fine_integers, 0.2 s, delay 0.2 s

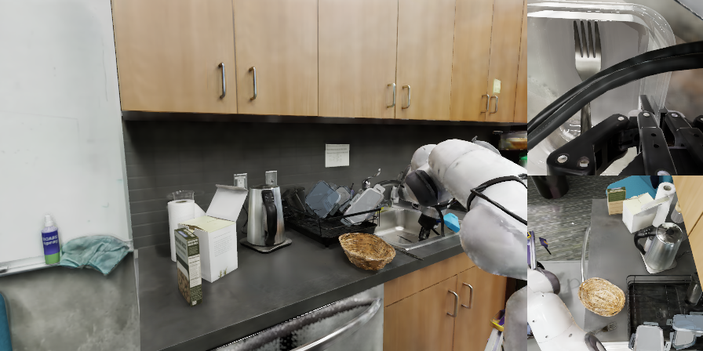R 385 -703 43, 24 -3 -97, -24 97 -9, 7. Camera 24 541 523, 74 -66 -12, -67 -75 -3
38533,-70259,4250,-3661,28806,-855,739

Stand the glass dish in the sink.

39523,-70764,3842,-3751,28554,-1258,25
